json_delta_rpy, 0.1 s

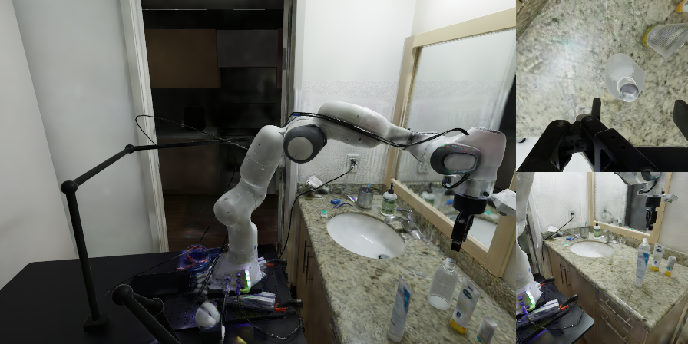R 635 -276 234, 2 -2 -100, -81 -59 0, 71. Camera -60 -880 704, 13 94 -33, 99 -13 0

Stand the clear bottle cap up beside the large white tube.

{"arm": {"position": {"x": 0.3, "y": -0.3, "z": -0.3}, "rotation": {"roll": -0.1, "pitch": -0.1, "yaw": 0.0}}}
